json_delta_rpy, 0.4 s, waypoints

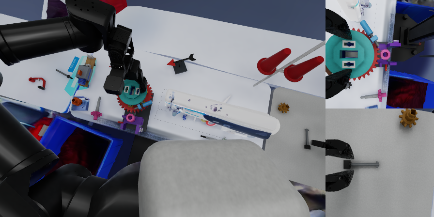R 327 -683 59, 20 -3 -98, 6 -100 4, 27. L 321 234 224, -26 -1 -97, -6 100 0, 70. Camera 149 58 863, 20 5 -98, 24 -97 0

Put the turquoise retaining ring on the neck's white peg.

{"right": {"position": {"x": -0.2, "y": -0.2, "z": -0.2}, "rotation": {"roll": 0.0, "pitch": 0.1, "yaw": -0.1}}, "left": {"position": {"x": -0.4, "y": 0.5, "z": -13.9}, "rotation": {"roll": 0.1, "pitch": 0.2, "yaw": 0.2}, "grip": 0.61}}
